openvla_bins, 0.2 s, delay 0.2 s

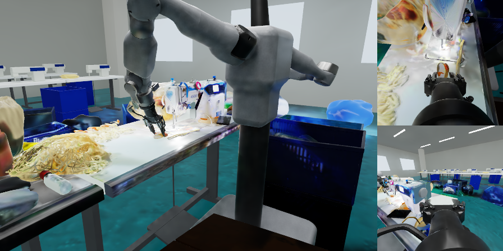R 366 -299 1674, -96 23 15, 9 -25 96, 88. L -137 42 1161, 21 74 64, 89 13 -44, 49. Camera 362, 0 -96 -27

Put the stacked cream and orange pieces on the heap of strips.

128 128 128 128 128 128 255 127 124 126 128 128 128 21
